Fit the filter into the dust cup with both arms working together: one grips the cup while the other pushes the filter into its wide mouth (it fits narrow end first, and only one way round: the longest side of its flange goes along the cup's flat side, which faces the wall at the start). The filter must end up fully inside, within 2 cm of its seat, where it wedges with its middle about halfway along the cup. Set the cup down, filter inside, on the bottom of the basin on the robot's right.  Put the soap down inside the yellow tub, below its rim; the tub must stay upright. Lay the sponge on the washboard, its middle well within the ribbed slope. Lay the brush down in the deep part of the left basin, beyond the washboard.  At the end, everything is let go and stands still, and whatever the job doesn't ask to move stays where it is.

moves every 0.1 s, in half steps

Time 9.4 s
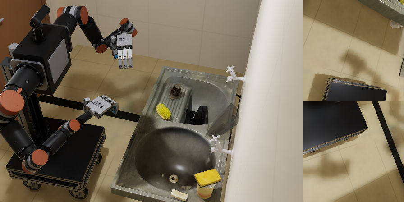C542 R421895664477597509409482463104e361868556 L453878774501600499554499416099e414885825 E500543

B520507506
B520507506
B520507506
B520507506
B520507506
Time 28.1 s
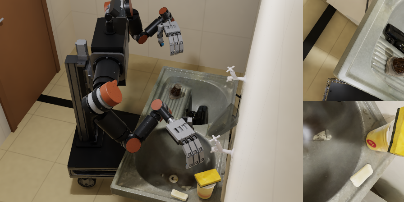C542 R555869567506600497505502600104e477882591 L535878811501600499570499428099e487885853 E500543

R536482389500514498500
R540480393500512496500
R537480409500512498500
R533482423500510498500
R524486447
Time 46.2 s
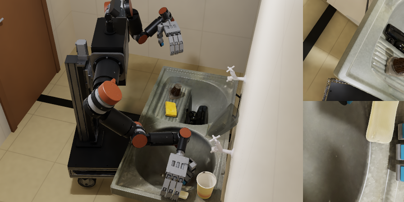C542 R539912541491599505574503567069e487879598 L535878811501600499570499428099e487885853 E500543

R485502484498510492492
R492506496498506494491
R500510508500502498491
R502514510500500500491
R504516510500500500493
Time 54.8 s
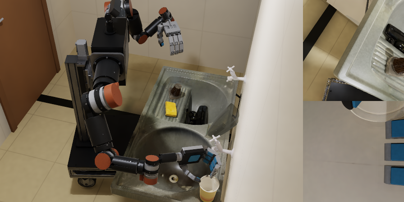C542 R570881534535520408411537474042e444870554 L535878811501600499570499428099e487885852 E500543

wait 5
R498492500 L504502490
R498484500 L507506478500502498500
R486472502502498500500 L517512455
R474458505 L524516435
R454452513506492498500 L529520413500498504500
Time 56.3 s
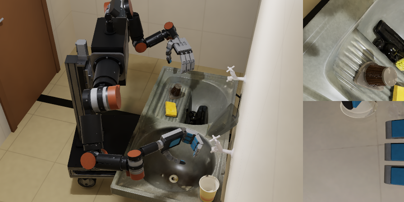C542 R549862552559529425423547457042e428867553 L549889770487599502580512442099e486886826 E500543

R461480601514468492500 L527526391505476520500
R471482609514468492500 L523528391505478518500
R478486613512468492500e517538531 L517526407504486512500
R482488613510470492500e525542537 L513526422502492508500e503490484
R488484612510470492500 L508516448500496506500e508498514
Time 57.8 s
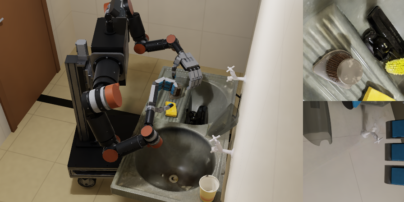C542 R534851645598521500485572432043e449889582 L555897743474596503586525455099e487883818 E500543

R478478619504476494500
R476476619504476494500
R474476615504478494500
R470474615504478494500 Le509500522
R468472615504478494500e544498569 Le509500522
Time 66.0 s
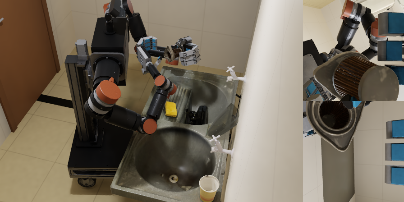C542 R516826722586500551541560431043e499868612 L546831729415498448552510415031e489877808 E500543

R531496519496500498500
R539494523496500498493
R543494527498502500493
R541496525
R537498521
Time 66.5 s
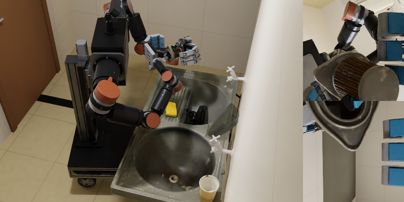C542 R527826728587500550541558430035e503862617 L546831729415498448552510415031e490877808 E500543

R527500517
R518500513
R512498508
R506498504
hold
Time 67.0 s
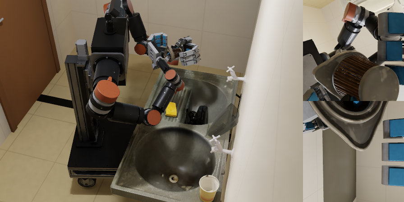C542 R531825730587501550541558429035e504860619 L546831729415498448552510415031e490877808 E500543

hold
hold
hold
R500500500498500500470
R500500500498500500470
hold
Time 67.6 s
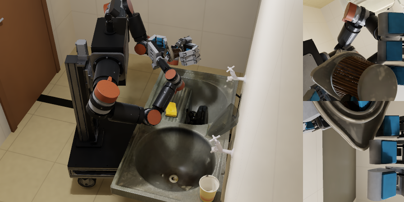C542 R531825730586501550540558429005e505860619 L546831729415498448552510415031e490877808 E500543

hold
hold
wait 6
L500500500500500500517
L500500500500500500517
L500500500500500500507
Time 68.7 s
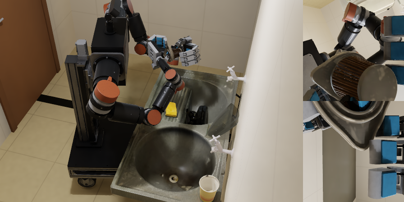C542 R531825730586501550541558429006e505860619 L546831729415498448552510415042e490877808 E500543

hold
hold
hold
L500500500500500500534
L500500500500500500534
L500500500500500500515
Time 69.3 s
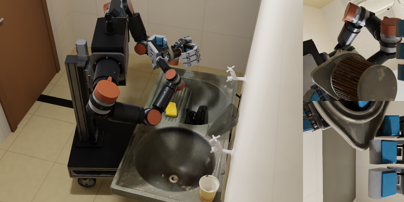C542 R531825730586501550541558429006e505860619 L546831729415498448552510415074e490877808 E500543

hold
hold
hold
L510500506500500500512
L518500511500500500512
L539498525500500500512
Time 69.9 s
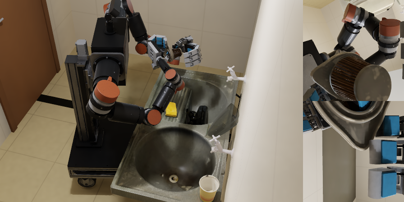C542 R531825730586501550541558429006e505860619 L550831731415498448551510415087e492876809 E500543

L555500534500500500509e553474536
L547498528502498500508e545478539
L531500519502500500505
L514500510
L504498502
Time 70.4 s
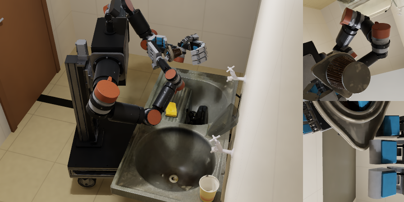C542 R531825731586501550541558429006e505860619 L558831737415498448552511415095e500871814 E500543

hold
hold
L500504504502498492500
L500510508506496486500
L503524518511494476500
L503538526517492461500
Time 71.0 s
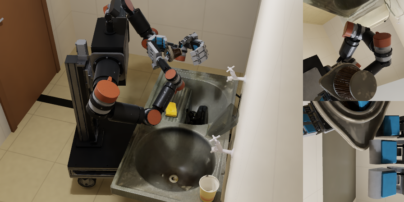C542 R531825731586501550541558429006e505860619 L558836739418516445556507418095e502871817 E500543

L505548536520490451500
L503558544524486441500
L506560548526486439500
L506560550528486441500
L506560554528484439509
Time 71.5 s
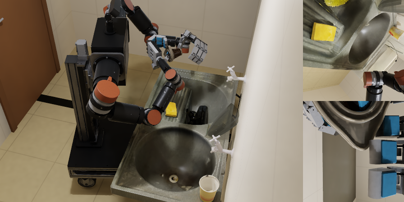C542 R531825730586501550541558429006e505860619 L559852752451570447567490426098e505870829 E500543

L506564556528486439508
L506564556528486439512
L506562558528486439510
L506560554526486441514
L506560554528486439510
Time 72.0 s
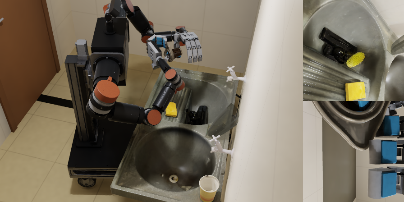C542 R531825730586501550541558429006e505860619 L562869767510594467564469430117e498877842 E500543

L506556552528486441511
L506554550526486441508
L506554546528486439508
L507550540528486439505
L505548536526488441500
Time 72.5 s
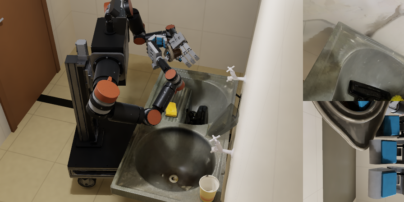C542 R531825730586501550541558429006e505860619 L564883779567574496549452427129e483886850 E500543

L505548534526486443500
L505540528522488451500
L501534522519490459500
L500522514513494472500
L498516506508496486500
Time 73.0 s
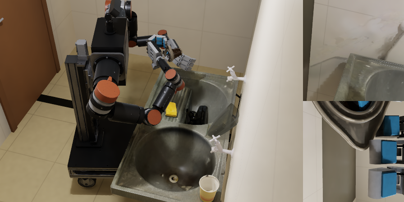C542 R531825731586501550541558429006e505860619 L566891786590541515536449422129e469892851 E500543

L500506502504498494500
hold
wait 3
B502495495
B504491490
B506486487
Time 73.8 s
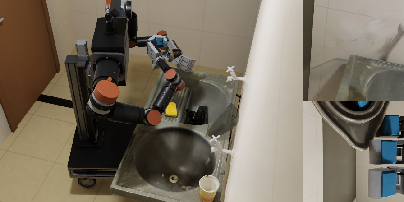C542 R531825729587501550540558429006e504860618 L566892784591540515535449422129e469892849 E500543

B507483484
B508481483
B508480482
B508480482
B508480481
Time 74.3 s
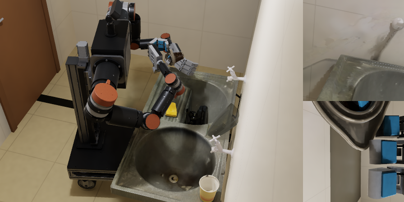C542 R533825720588501547538558428006e502860610 L570892774591540512532449420129e475892842 E500543

B508480481
B508480481
B508480481
B508480482
B509480482
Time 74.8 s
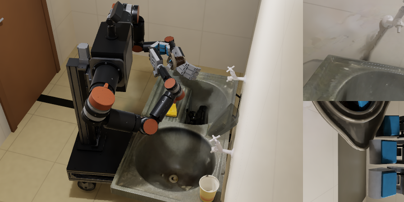C542 R535825710590501543535558426006e500860601 L574891762591540508529449419129e482892835 E500543

B509480482
B509480481
B508479481
B508479481
B508479481
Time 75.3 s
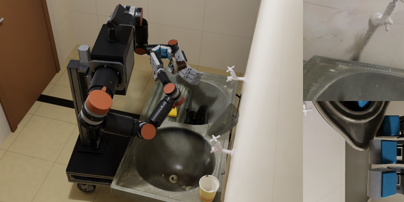C542 R536825700592501539532558425006e497860593 L578891750592540504526449418129e488892826 E500543

B508480482
B509480482
B509480481
B509480481
B508480481
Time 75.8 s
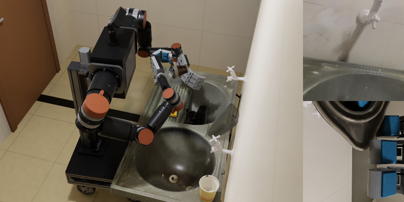C542 R537825690593501536529558424006e494860584 L581891738592540501523449417129e494892818 E500543

B508480481
B508480482
B508480482
B509480482
B509480482
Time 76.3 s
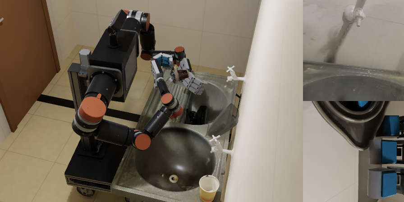C542 R538825680595501532526558423006e490860577 L583891728592540497520449416129e499892810 E500543

B509480481
B509480481
B508480481
B508480481
B508480482
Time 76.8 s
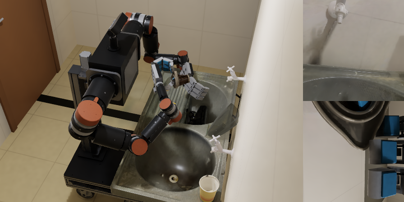C542 R538825669596501528523558421006e486860567 L585891714592540493516449415129e505892800 E500543

B509480482
B509480481
B509480481
B509480481
B509480482
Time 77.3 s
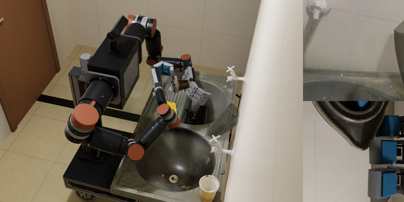C542 R538825659597501524519558421006e482860559 L587891702591540490512449415129e510892791 E500543

B509480482
B509480481
B509480481
B508480481
B508480481
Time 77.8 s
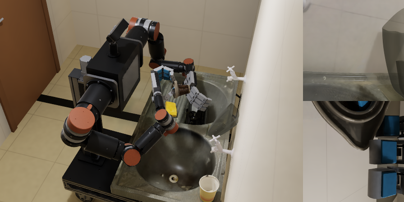C542 R537825648598501521516558420006e478860551 L588891690591540486509449414129e515892782 E500543

B508480481
B509480482
B509480482
B509480482
B509480481
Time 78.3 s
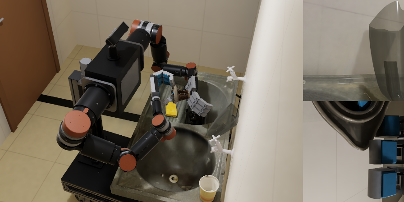C542 R536825638599501517513558419006e473860543 L588891678590540482506449414129e519892773 E500543

B509480481
B509480481
B509480481
B509481482
B509481482
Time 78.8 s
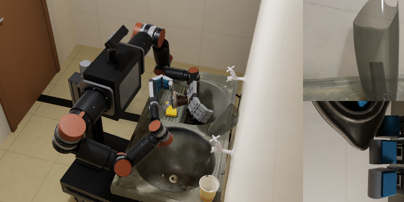C542 R535825629599501513510558419006e468860536 L588891666589540479503449414129e523892764 E500543

B509481481
B509480481
B509480481
B509480482
B509480481
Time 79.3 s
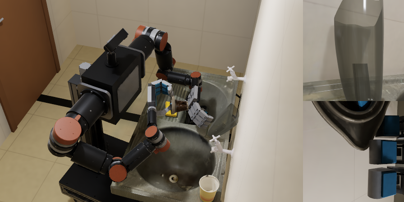C542 R533825618600501509507558419006e462860529 L588891653588540475499449414129e527892753 E500543

B509480482
B507485486
B505490490
B503494494
hold
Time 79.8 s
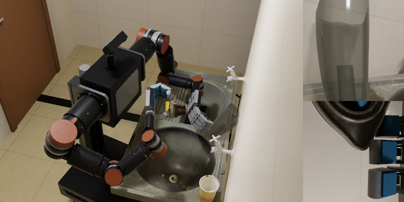C542 R532825611600501506504558418006e458860524 L588891644588540473496449414129e529892746 E500543

hold
hold
hold
L512504500
L521508500
L538516499
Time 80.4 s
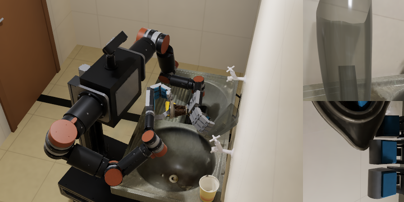C542 R532825611600501506504558418006e458860523 L591893644588540473496449414129e532891745 E500543

L556524499498502501500
L569528492498502501496
L574530489
L569528485500502500495
L561524482
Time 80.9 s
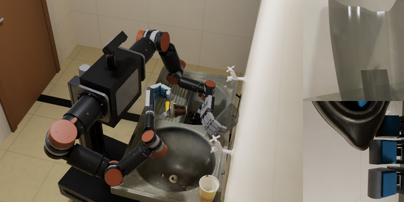C542 R532825611600501506504558418006e458860523 L609901642587539471495449414125e544886737 E500543

L546518484
L533512486
L521506493
L510502497
L504502498
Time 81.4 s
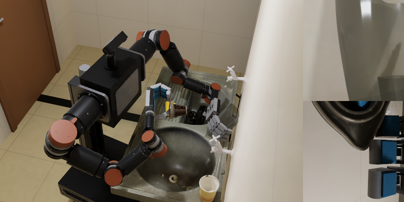C542 R532825611600501506504558418006e458860523 L616904639587539471495449414124e550882732 E500543

hold
hold
hold
L500500500501500502460
L500500500501500502460
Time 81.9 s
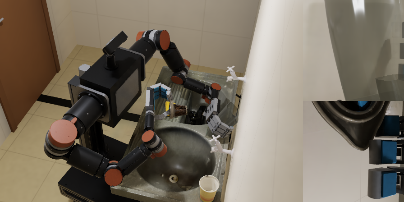C542 R532825611600501506504558418006e458860523 L616904639587540471495449414081e550881732 E500543

L502498499500500500460
L500500500500500500460
L500500500500500500477
L500500500500500500478
L500500500500500500478
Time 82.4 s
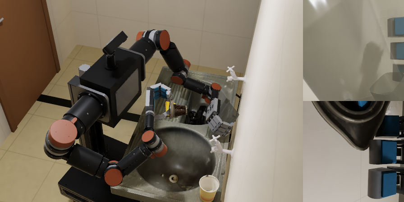C542 R532825611600501506504558418006e457860523 L616904639587540471495449414057e550882732 E500543

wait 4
R492494493508500502500 L496494502
R482488487515500506500 L492490502
R466478471526502513500 L482482501501498497490
R454468457538504520500 L472472499504498495490
R450466443552504524500 L460460485510500485490
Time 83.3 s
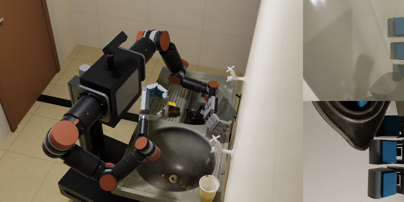C542 R523819603599512506495577436006e449870524 L611898639589538473494451413057e547884734 E500543

R447468433559506529500 L454450470515498478490
R448472430558508532500 L446444452520496471490
R445474430560508531500 L441436439525498461490
R450480443550506525500e415550528 L438434432527500458490
R452482453544506522500e424536523 L439428426529500452490
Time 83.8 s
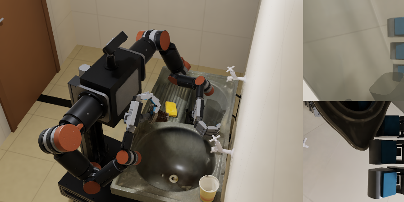C542 R509811586593534512468593484006e428887531 L596883624598512482485478404057e546882731 E500543

R464488472528504514500 L441428425527502449490
R478492485515502507500 L437428423528504446490
R489496492507500505500 L436426425522504445490
L437424427516504441490
L439420435508502436490
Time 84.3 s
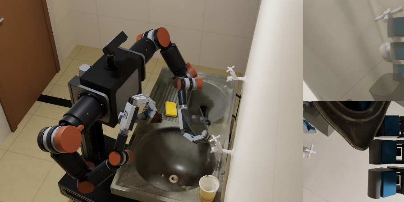C542 R504810582591538515462592495006e421890534 L580864604590464478480509402057e548873710 E500543

L439416442499500436490
L439418451492496440490
L443414458488492441490
L448426464489494451490
L454438470490494462490e482482467
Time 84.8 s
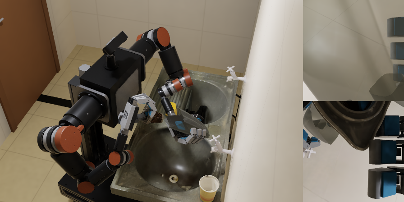C542 R504810582591538515462592495006e421890534 L565842592560421487492510401057e539870698 E500543

L470458482493494474490e494480476
L483472489496498484490
L492488493499500494490
hold
hold
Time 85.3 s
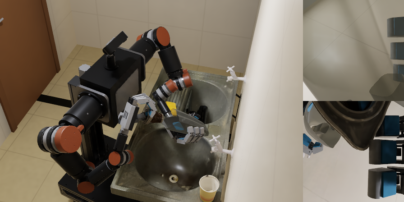C542 R504810582591538515462592495006e421889534 L562837590551415491494507400057e538868694 E500543

hold
R508502502
R516502505496502502500
R530506509493502504500
R542512514490502503500
R553516514491502505500
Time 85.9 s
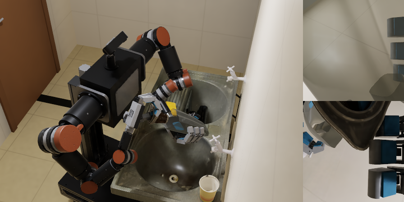C542 R512812584590541511459591491006e426887532 L562837590551415491494507400057e538868694 E500543

R561520515493502504500
R559522511
R555524509
R549522505e518490504
R542520506e518490499
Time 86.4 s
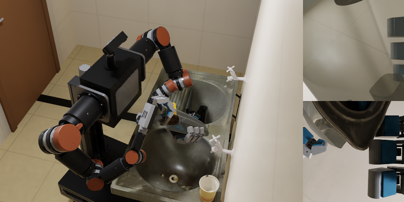C542 R528819587590542509459590489006e433885535 L562837590551415491494507400057e538868694 E500543

R533520507
R530514504
R526510502
R523510504
R515508503
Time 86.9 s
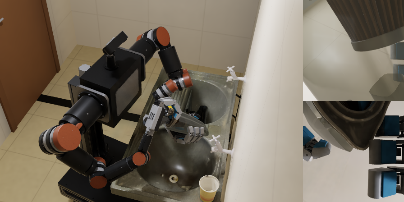C542 R535822588590543509458590489006e436883537 L562837590551415491494507400057e538868694 E500543

R507504501
hold
hold
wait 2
R500498500500500500514
R500498500500500500514
